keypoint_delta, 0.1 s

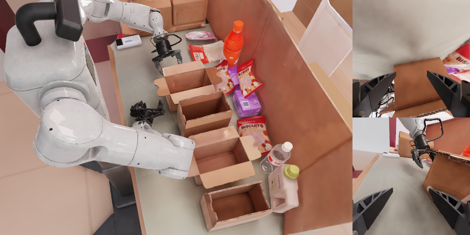R -119 944 643, 11 30 95, 98 -19 -6, 89. L -16 925 819, 32 63 -71, 95 -18 27, 87. Camera 993, 0 86 51, 100 0 0

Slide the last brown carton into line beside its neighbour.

R497501497493499500502501501 L500497504506498502498501498
